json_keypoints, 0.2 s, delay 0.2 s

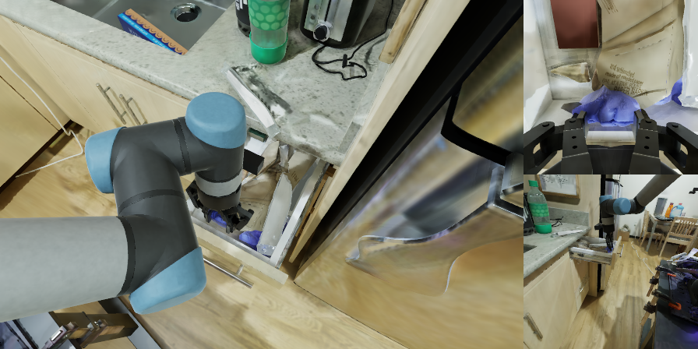R 538 -179 70, -20 -2 -98, 21 -98 -2, 41. Camera 457 -361 640, 34 29 -89, 64 -77 0
{"arm": {"points": [561.8, -176.7, 187.9, 531.9, -149.7, 70.8, 544.5, -209.0, 69.7]}}

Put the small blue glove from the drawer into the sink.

{"arm": {"points": [564.7, -172.8, 213.4, 539.4, -165.7, 95.9, 543.5, -185.4, 95.5]}}
